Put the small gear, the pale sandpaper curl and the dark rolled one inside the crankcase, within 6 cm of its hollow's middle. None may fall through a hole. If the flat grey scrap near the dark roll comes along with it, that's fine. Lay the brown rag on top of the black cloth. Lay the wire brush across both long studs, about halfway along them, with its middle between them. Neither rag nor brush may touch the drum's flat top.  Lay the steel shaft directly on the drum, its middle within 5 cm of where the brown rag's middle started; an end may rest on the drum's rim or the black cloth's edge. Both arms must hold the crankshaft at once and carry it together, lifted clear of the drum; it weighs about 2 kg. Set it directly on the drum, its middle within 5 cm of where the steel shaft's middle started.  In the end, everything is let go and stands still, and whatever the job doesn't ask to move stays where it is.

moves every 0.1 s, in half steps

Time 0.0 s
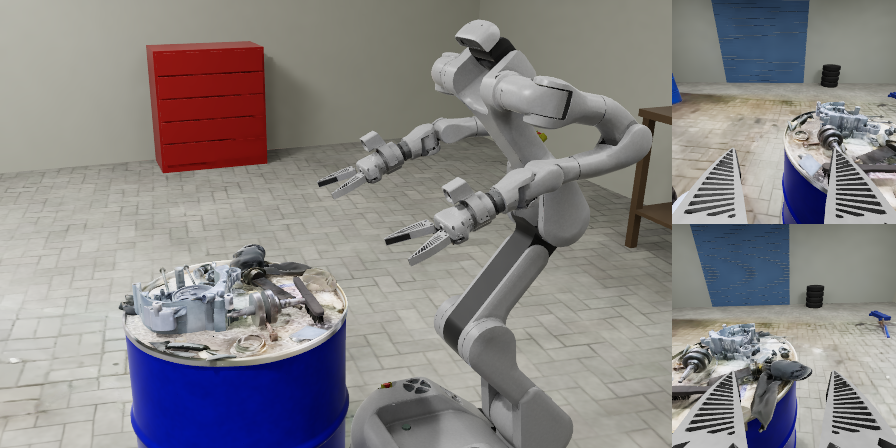C520 R497661764413537469468503595119e655610798 L539659643412535468465500594119e693609696

R484508490499504496500 L479510495501502496500
R466516482498508493500 L457518491503502492500
R449516471496510492489 L436516488503502491486
R441518469497510490489 L426514487501504490486
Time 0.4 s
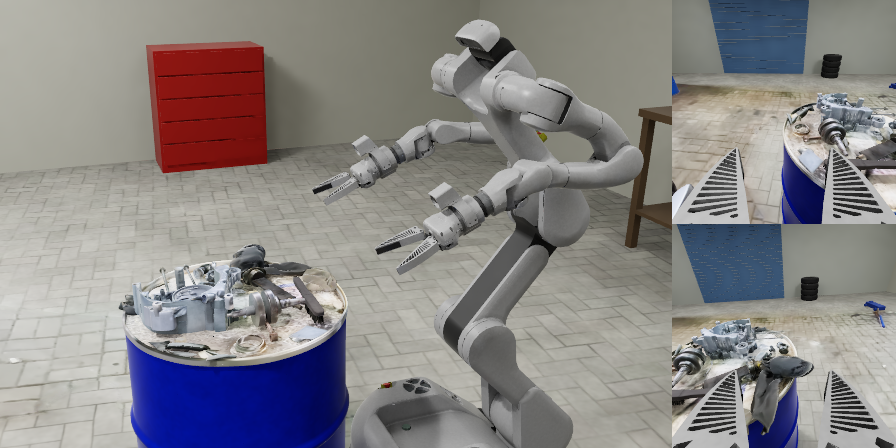C520 R491665761414543473473506596110e649621794 L531665641415542469466500594107e685622691

R439516468497510490494 L422514485501504492494
R437514469496512492492e416600456 L424512482501504492492
R435516469494514492492e409590447 L424518482501504490492
R437520463495512490500 L421516483501504490495
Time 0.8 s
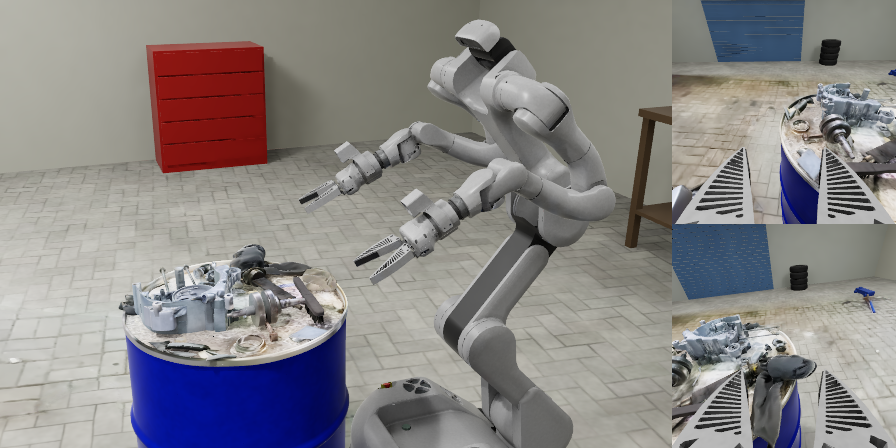C520 R480670755415549480482510598098e634638785 L518670638418550472469501595095e666643679

R460508475496506494500 L448504490
R459508477496506494492 L449504488501502496491
R452522474497510490492 L440520489503504491491
R441522464496512488500 L426522487504504489495
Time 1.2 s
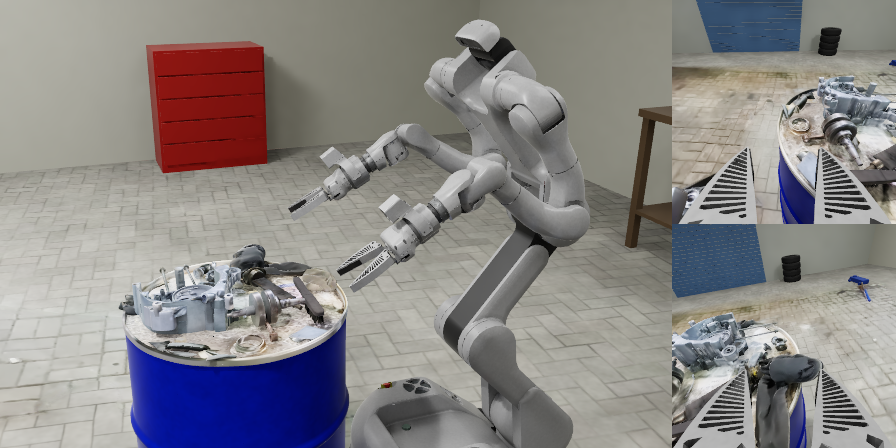C520 R472675750417554484489513599090e621646774 L508674636421556475470501595085e649652671

R459508477498508495500e439524464 L450506491502504494500
R460508475498508495492e440518466 L450506491501504496490
R452520474497510490492 L440520489503504491490
R441522462496510488500 L428524487502504488495
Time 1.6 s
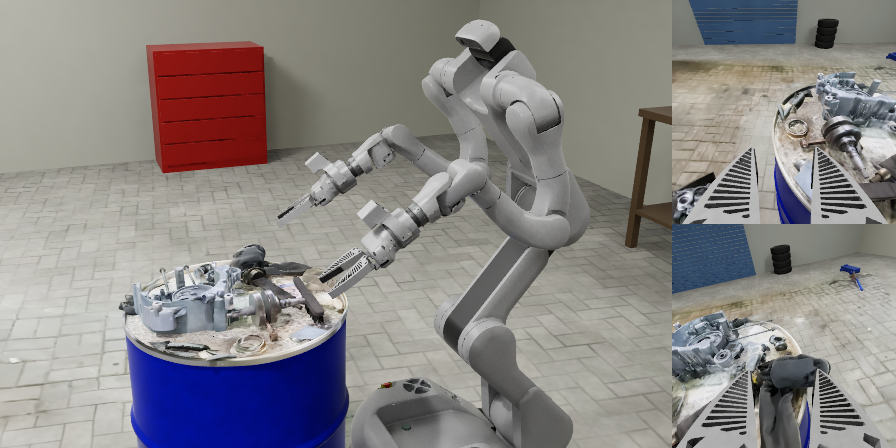C520 R463678745420559488496514599081e608649764 L497678635422559478473500596074e635654661

R462510476496506494500 L457510485500502489500e458466377
R461510480496508494492 L456512474498500487491e445460381
R452522479497512490492e434498460 L442520471499500485491e421460394
R442524467496512488500e417496454 L425524465501502485495e404460411
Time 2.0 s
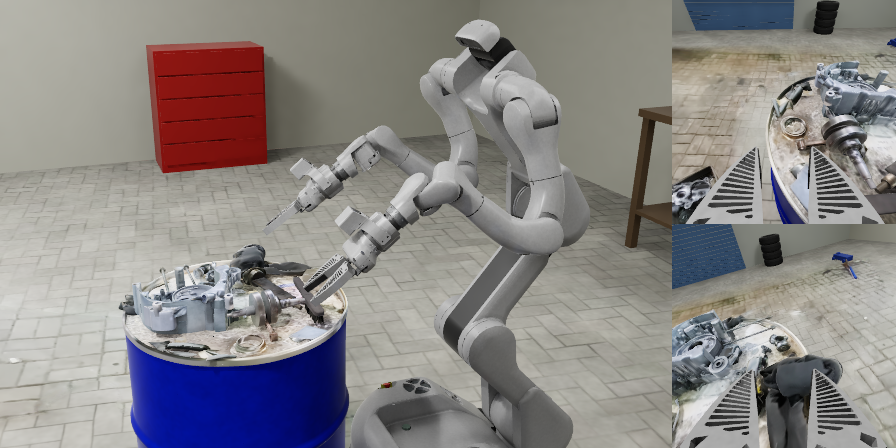C520 R455683741423563492504517599072e597649755 L487683634427566481475501597064e625649644

R461510478498506493500 L450506468498500493500
R461510473498506493492 L452504479500502494491
R453522471497510490492 L442518490503504491491e427468460
R442522465496512488500e427482461 L428520481502502488495e415458451
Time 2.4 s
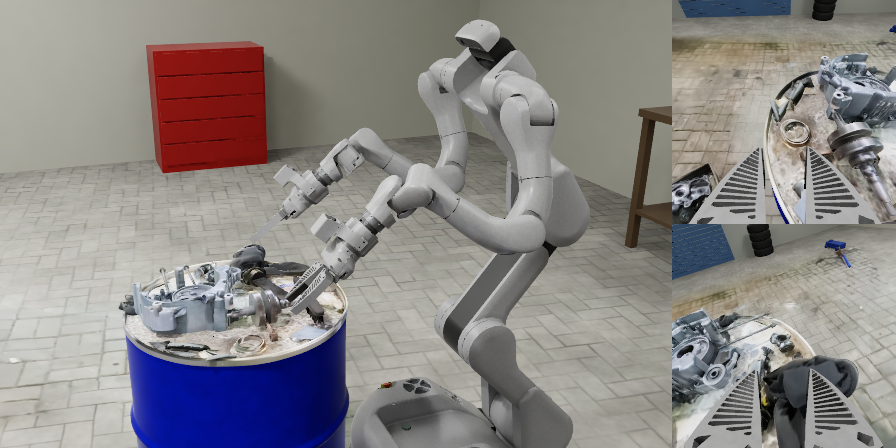C520 R447687736427568496511518598064e585646747 L477688631432571483477501597055e611644636

R461506478496508494500e448496490 L453506477500500494500
R457504478498508495492 L452502479500500494491
R450520478497512490492 L441518486503504491491
R441520464495512490500 L428520483503504491495e421438459
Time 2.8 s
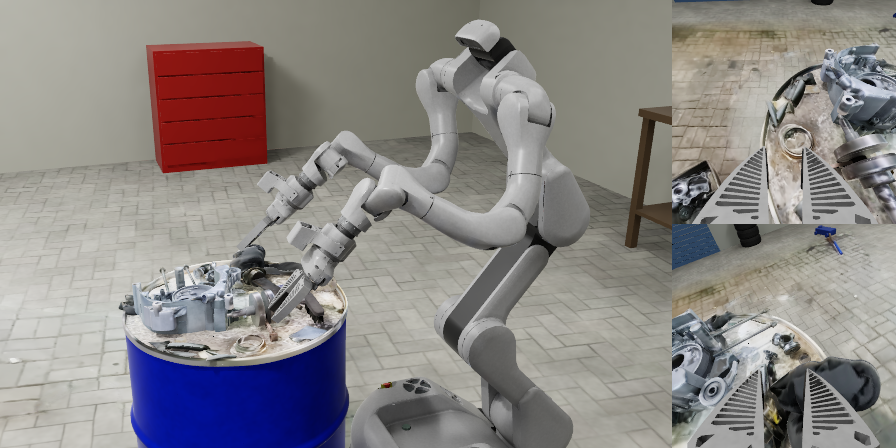C520 R439691731432573499519518597055e574644743 L467692629437576486479501598045e599637631

R460506475498506495500 L453502477e454446463
R461504478498506495492 L458498470499498496491
R461512478496508492492 L454510480501500492491
R458510475496508494500 L449508482503502492495
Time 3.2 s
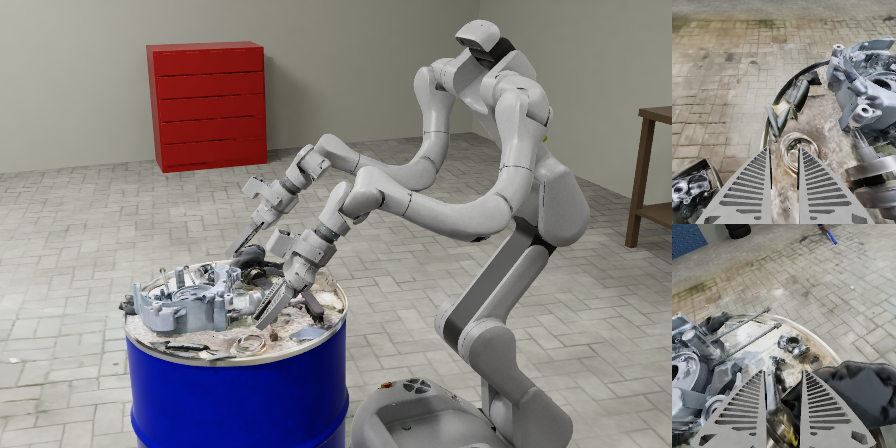C520 R432694727435576501524519595047e564640741 L459696626441580487480501598035e588628626

R465506479497508497500 L454502486e450442480
R472506484498506495500 L463500485499500497500e460446482
R477504486498504495500 L471494475499498497496
R481500489 L473494486
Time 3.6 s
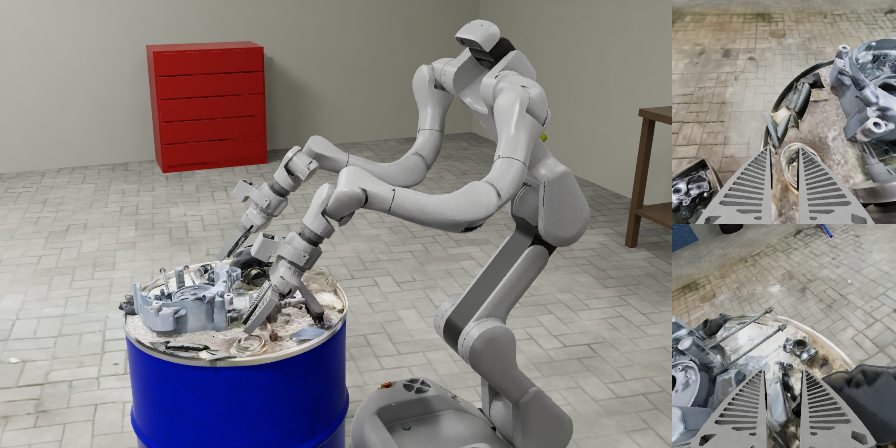C520 R427696724438578503528519594047e558637739 L453697624443582488481501598033e581620623

R484502490498504499500 L479498493501500498500
R489504494 L485500495e479470495
R491502497499504497500 L487498495e482470491
R490502499 L486494486500498500500
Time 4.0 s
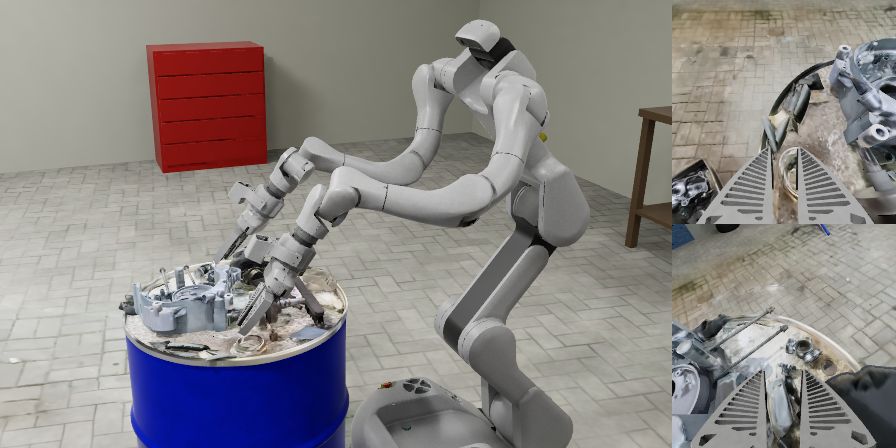C520 R425697723439579504530519594047e555635738 L450698624444582489481501598031e577615623

R489500494 L487496489
R491502495 L486500497501500498500
R492502497 L491500497
R494500498 L494496498
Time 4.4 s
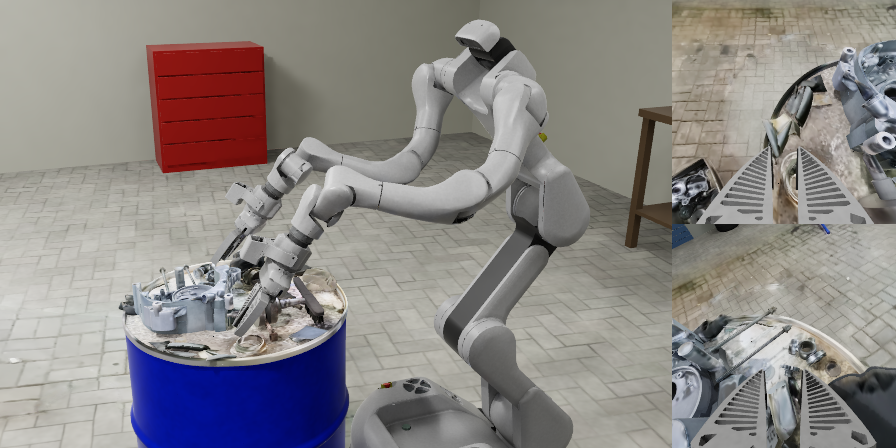C520 R424697722439579503530519593047e554634738 L448698623445583489481500598031e574613623

Le498488495
Le498488495
L496494492
L498496495
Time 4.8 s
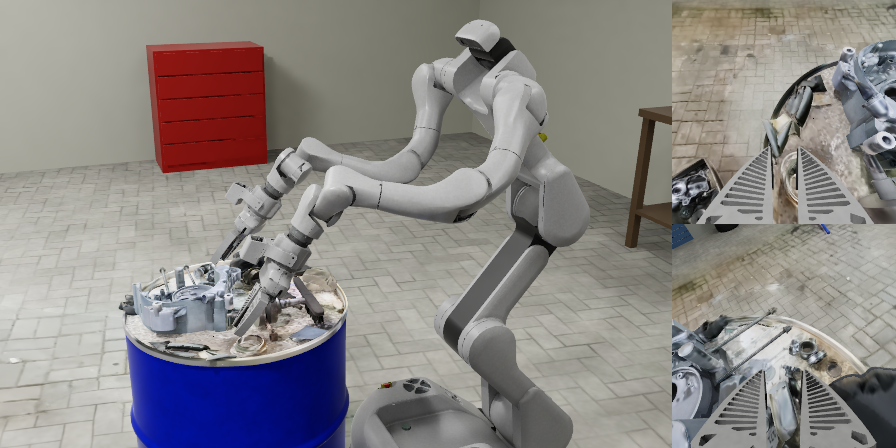C520 R424697722439579503530519593047e554634738 L448698623445583489481501598031e574612623

hold
hold
hold
hold
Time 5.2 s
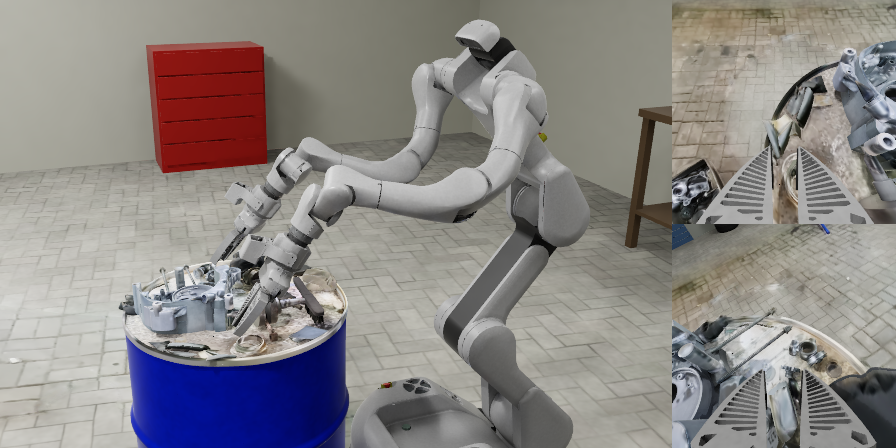C520 R423697722439579503530519593047e554634738 L448698623445583489481501598031e574612623

hold
hold
R495512502501508498500 L496514501
R490524505503514497500 L489526500
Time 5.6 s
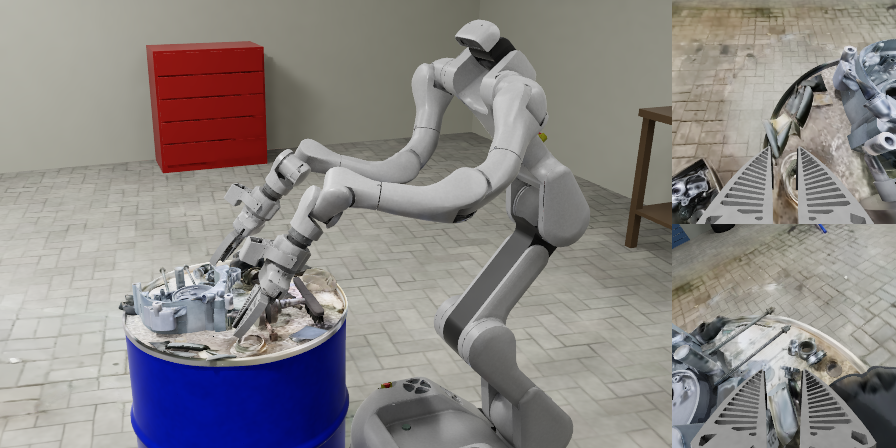C520 R423699722440580506534519592047e552633738 L448700623445583489481500598031e573612623

R485534505506520496496 L482540498500502500500
R482540504508524496500 L478548496
R480538503505516498500 L479540495
R482532502503508499500 L482532498
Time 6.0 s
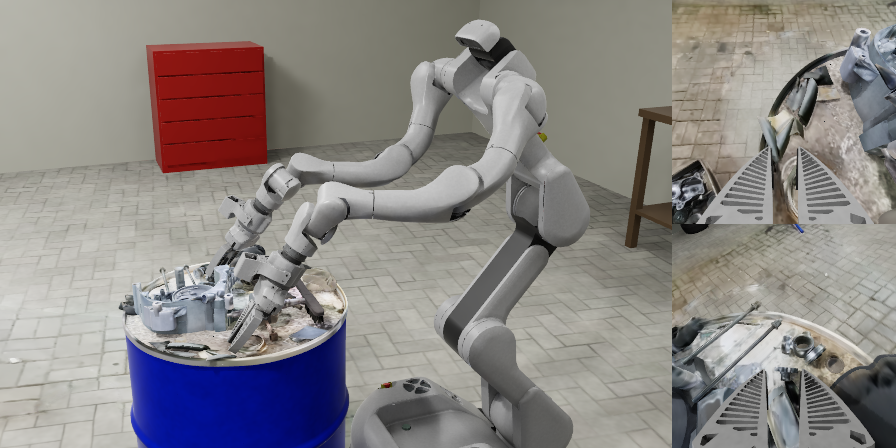C520 R420707723443581515545515588043e547629736 L444709622445583490482500598031e569611626

R485526507 L485524499
R488522504 L489520500
R492512506502502501495 L494508500500502500495
R496504505502502501495 L497504501500502500495
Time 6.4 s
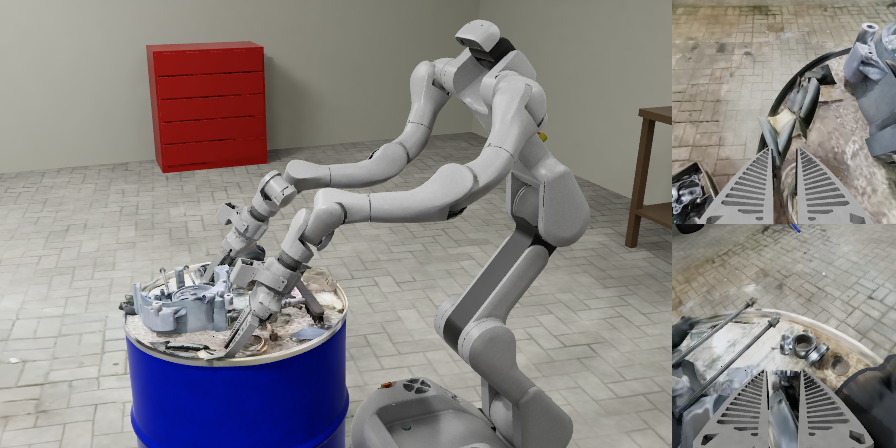C520 R418711724444581517547514587039e544628737 L443712622445583490482500598028e567611628

R497498501501500503495e501506504 L501504503500502500495
R499498502502500501495e502508505 L502502501498500499495
R503502503500500500495 L503502499498500499495
R503502503500500500495 L501502503500502500495
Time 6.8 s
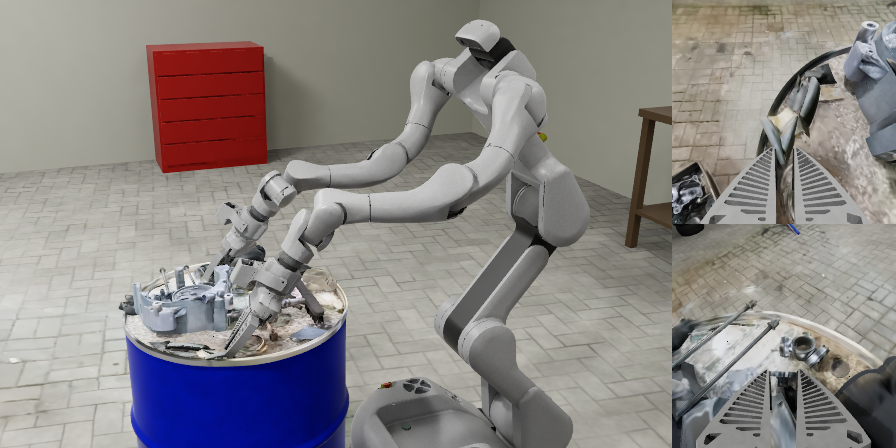C520 R417711724443580517547515587034e544628738 L443712622445583490482500598020e567611628

R503500499500498500495 L501502503500502500495
R503502497501498498495 L501502498498500499495
R501500498500500500509 L501502498498500499495
L500500500500500500495
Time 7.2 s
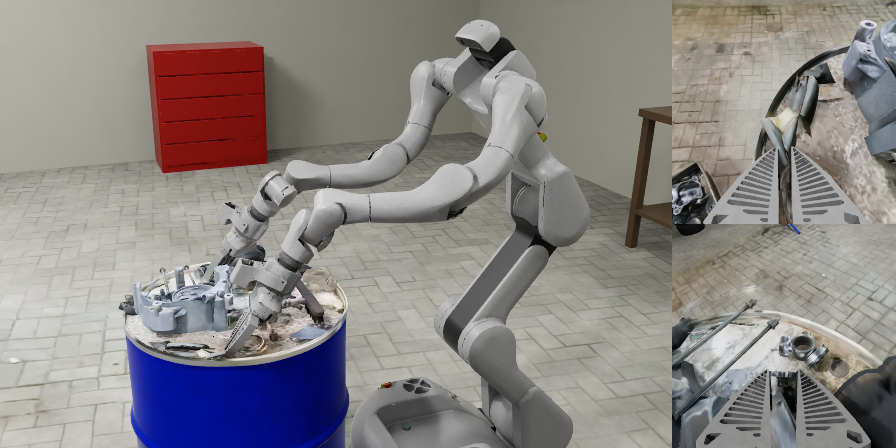C520 R418711724443581517546514587033e544629738 L443712622445583490483500598013e567611628

L501500498500500500495
L501500498500500500495
L500500500500500500495
L500500500500500500495
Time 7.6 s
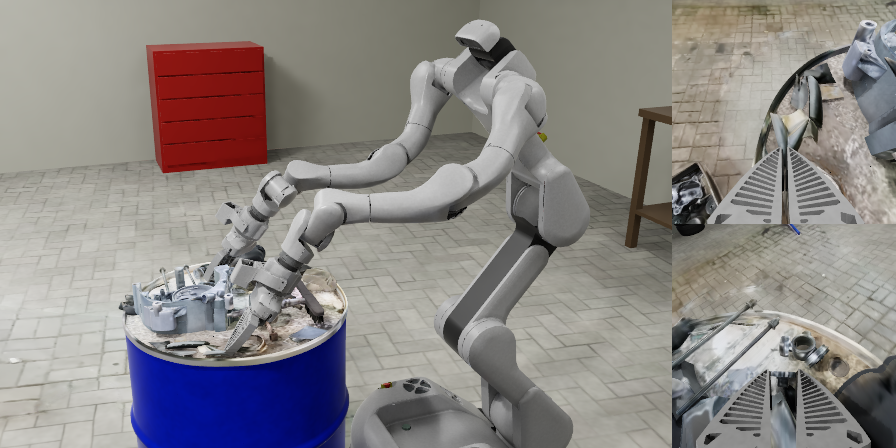C520 R418711724443580517547515587033e544629738 L443712622445583490483500598003e567611628

hold
hold
hold
L500500500500500500509
R501484498 L500492500
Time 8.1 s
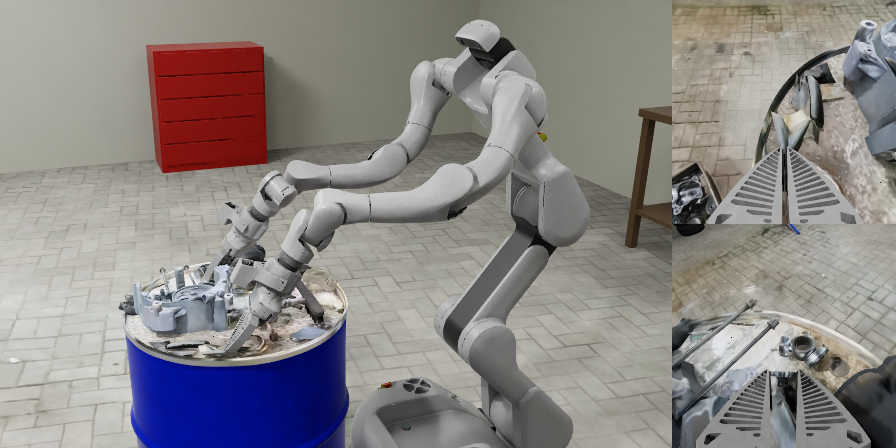C520 R418711724443580517547514587033e545629738 L443712622445583490483501599003e567611627

R503466499 L500482500
R503456492501488503500 L500468500
R503460491501480503500 L497458501
R506470496501478503500 L497452501
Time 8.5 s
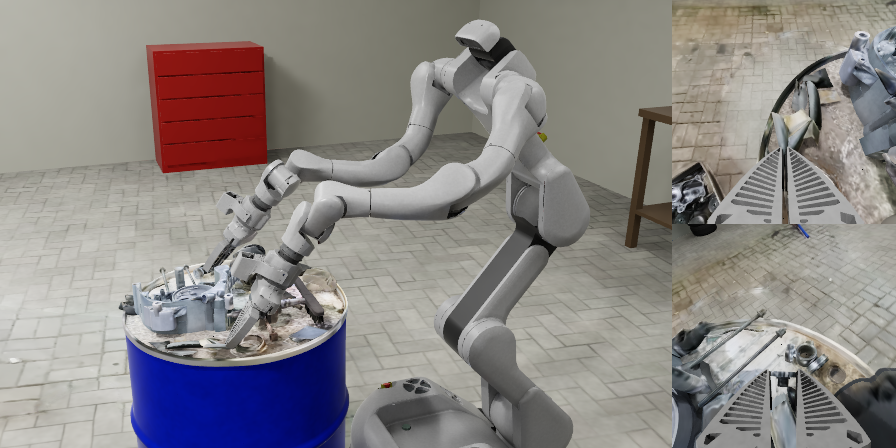C520 R418703723441579513540515591033e547631738 L443706622445583490483501598003e568610626

R503472497501476503500 L496452501
R503480499501480503500 L497462501
R502484501501484503500 L497470501
R503492499502492501500 L497482503
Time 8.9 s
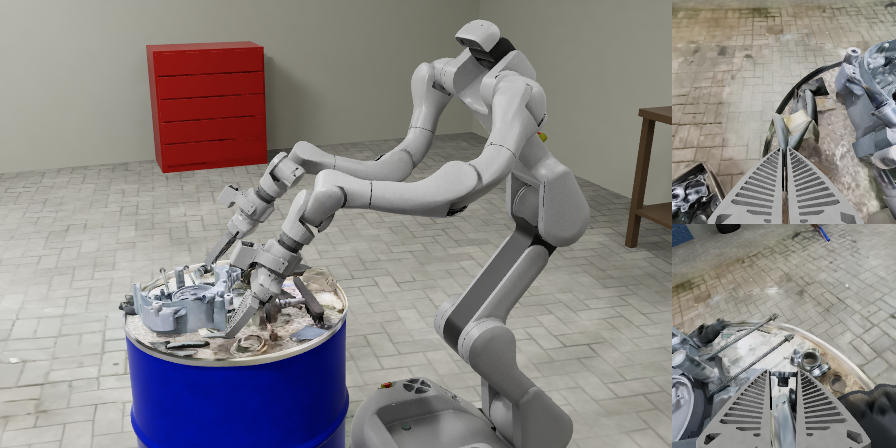C520 R418699723438578506528515595033e549635741 L443701622445583490483501598003e569608625

L495490502
L497494503
L497494503
L497496503
L497496503
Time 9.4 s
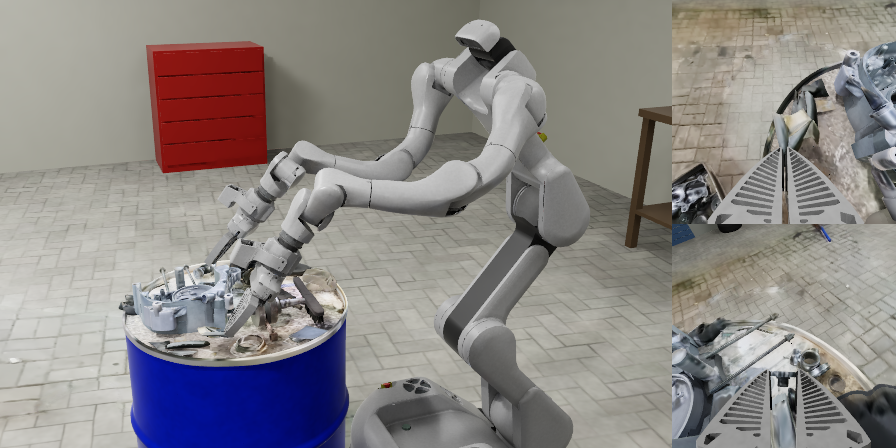C520 R418699723438578506528514595033e549635741 L443700622445583490483501598003e569608625

L497496503
hold
hold
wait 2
R500496500500496500500 L497478503500502500500
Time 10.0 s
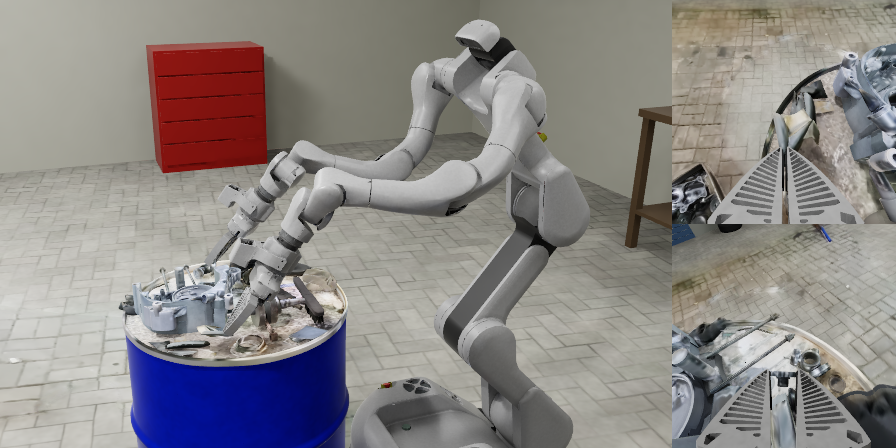C520 R419698723438578506527514595033e549635741 L443699622445583490483500599003e569608625

R499492497500492500500 L492456506499504502500
R497486497500490500500 L483434511497508503500
R499484497502488501500 L483428513496510505500
R497482497502488501500 L479428516496510505500
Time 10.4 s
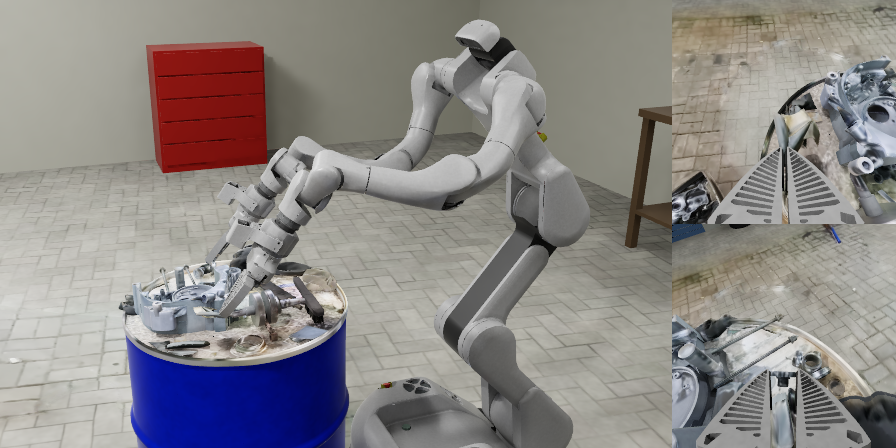C520 R419696722438579503520512597033e548635743 L440688625443582492488502599003e568604624

R498480495500486500500 L474446531496508505500
R496478494500486500500 L465462551496510505500
R494478498502486501500 L463472563499512504500e472476513
R497478497502486501500 L464482561497510503500e470476519
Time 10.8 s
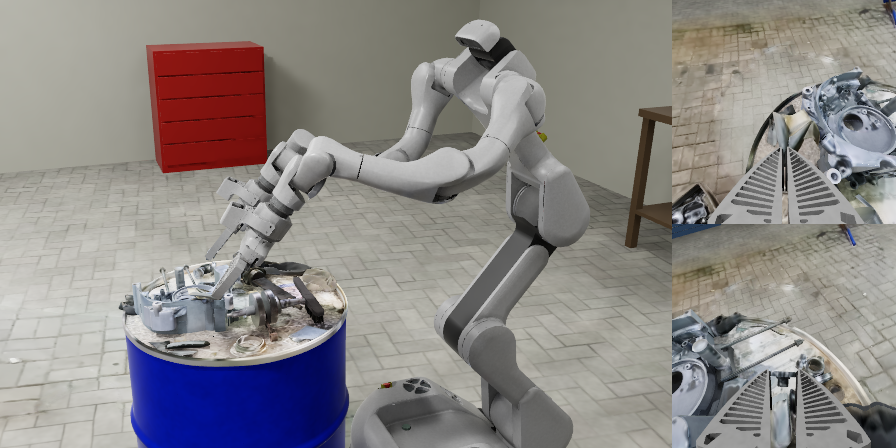C520 R419693722439579498511510599033e546636744 L434681634441580494495503600003e564601626

R498476495502486501500 L458484559498508506500
R496476492500486500500 L460494566499508504500
R495478490500484500500 L460498564497508503500
R495478490502484501500 L458496566496508505500
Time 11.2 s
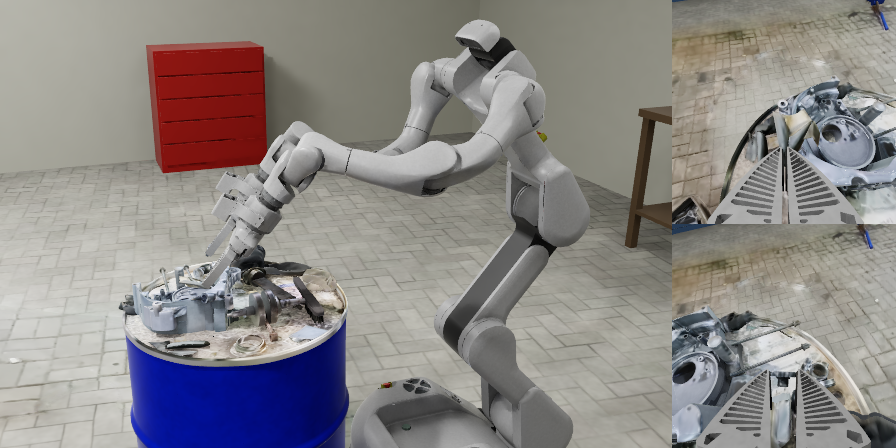C520 R419690720440579493500509600033e543635746 L427680647439579496500505600003e557598632

R494478492502486501500 L459496568498508506500
R495478483502486501500 L459498568499508504500
R494480481502486501500 L460498566497508503500
R495484479500484500500 L460494566496510505500
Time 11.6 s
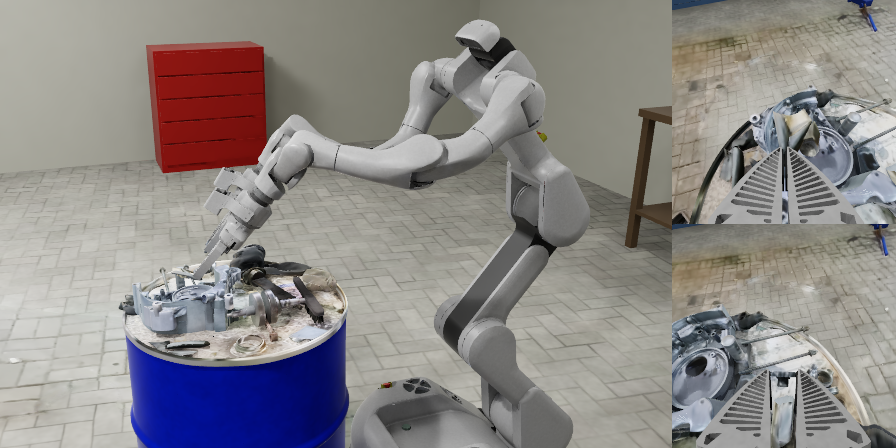C520 R418686717440579489490507599033e539634748 L420680660437578499505506600003e551597640

R494484475502484501500 L462516559496508505500
R494482475502484501500 L464538549497506503500
R493486483503486499500 L472538537
R490488492504488499500 L480544521
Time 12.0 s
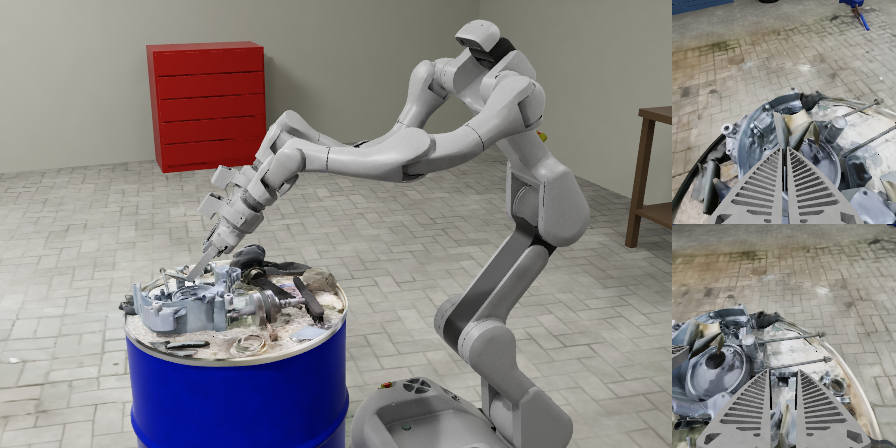C520 R418683711442580483479506598033e534633752 L414687668436577500508507599003e546595649

R490486486504488501500 L487560508
R493488489502492501500 L492550504
R494492492500492500500 L497538503
R496494492500492500500 L497534501
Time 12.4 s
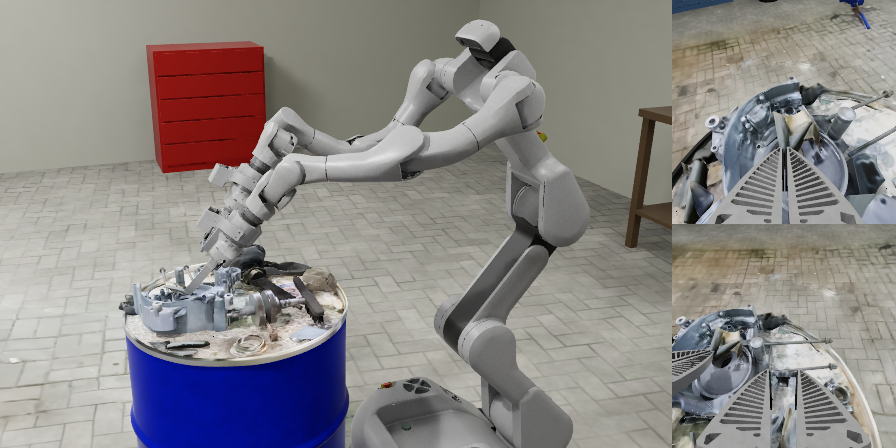C520 R417682709443580481473504596033e530632755 L413696669436577500508507599003e543595656

R498494495 L498522499499502502532
R499496497 L499508502499502502532
L500504500497502501519
hold
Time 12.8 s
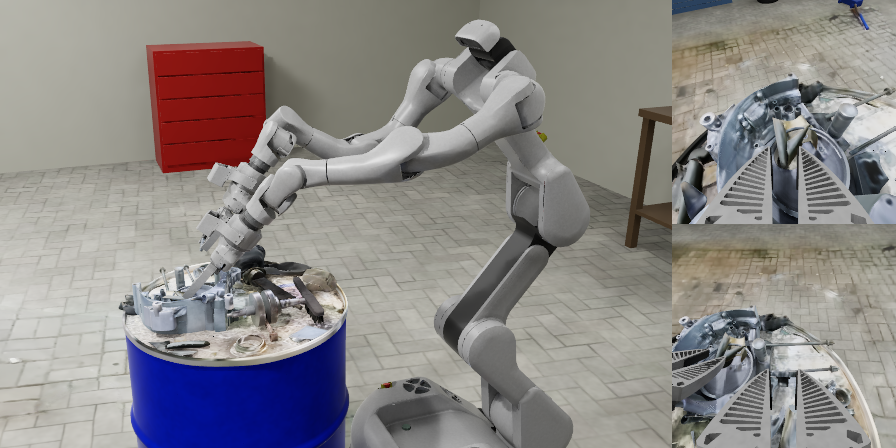C520 R417681708443580480472504596033e529631756 L412698669435576501509507599033e543596657

hold
hold
hold
L506482500
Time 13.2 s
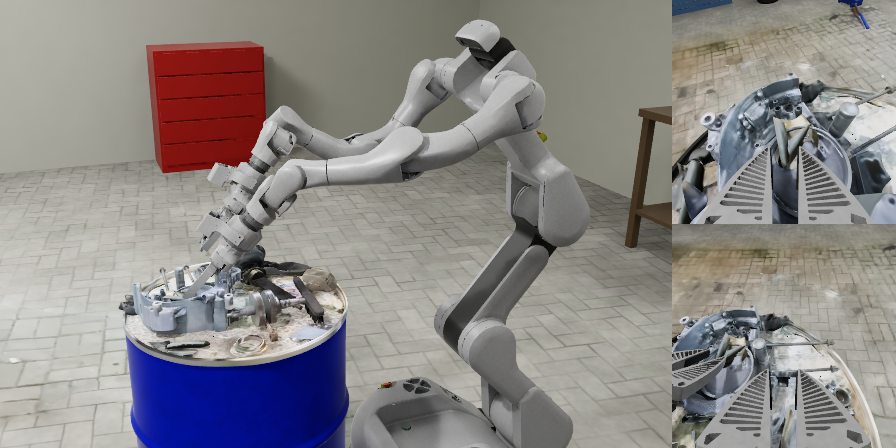C520 R417681708444580480471504596033e529631756 L412697669435576500509508599033e544596656

L513462500
L520452497
L521456495
L518462496
